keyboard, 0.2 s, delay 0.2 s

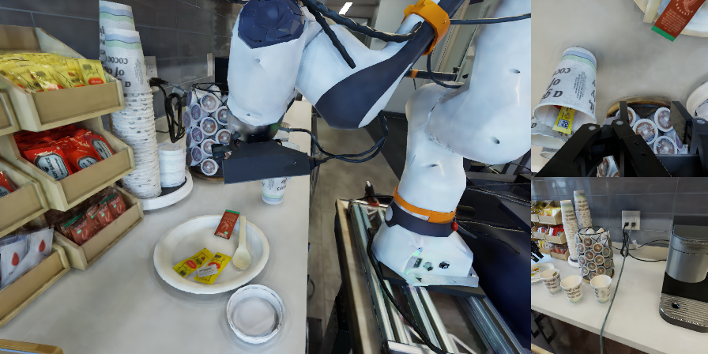R -25 248 511, -9 80 60, -97 7 -24, 44. Camera 393, 4 46 89, 100 -9 0

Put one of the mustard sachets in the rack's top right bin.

> a10 f5 s16 k3 q4 l1 x1
